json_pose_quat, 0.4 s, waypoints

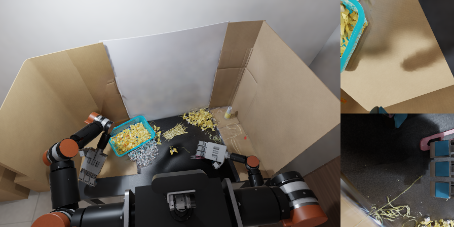R 371 -249 24, 26 -25 -93, -84 -54 -9, 53, tips -99 -58 140, -109 -126 141, -83 -143 138, -56 -159 135. L 397 482 142, 59 0 -81, -81 1 -59, 145, tips -104 35 147, -157 205 127, -127 221 126, -94 234 127. Camera -110 30 1285, 57 -4 -82, -10 -99 -2
{"right": {"position": [0.371, -0.249, 0.024], "rotation": [0.046, 0.858, -0.479, 0.177], "gripper": 0.053, "thumb": [-0.099, -0.058, 0.140], "index": [-0.109, -0.126, 0.141], "middle": [-0.083, -0.143, 0.138], "ring": [-0.056, -0.159, 0.135]}, "left": {"position": [0.397, 0.482, 0.142], "rotation": [0.221, -0.669, 0.676, -0.217], "gripper": 0.145, "thumb": [-0.104, 0.035, 0.147], "index": [-0.157, 0.205, 0.127], "middle": [-0.127, 0.221, 0.126], "ring": [-0.094, 0.234, 0.127]}}

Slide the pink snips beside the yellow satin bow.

{"right": {"position": [0.366, -0.234, 0.023], "rotation": [0.046, 0.865, -0.468, 0.174], "gripper": 0.057, "thumb": [-0.099, -0.059, 0.140], "index": [-0.106, -0.122, 0.140], "middle": [-0.083, -0.142, 0.138], "ring": [-0.056, -0.158, 0.135]}, "left": {"gripper": 0.144}}
